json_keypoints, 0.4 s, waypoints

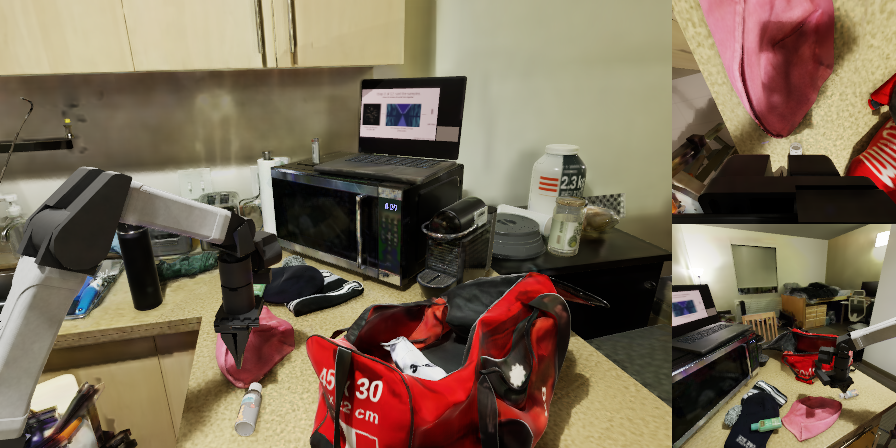R 372 65 78, -1 3 -100, 74 -67 -2, 0. Camera 115 -529 561, 61 72 -34, 75 -65 -4
{"arm": {"points": [372.7, 62.3, 197.9, 364.6, 72.2, 78.2, 379.5, 58.8, 77.8]}}

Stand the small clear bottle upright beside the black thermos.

{"arm": {"points": [374.5, 40.0, 194.1, 341.6, 57.3, 74.7, 393.1, 9.8, 74.2]}}
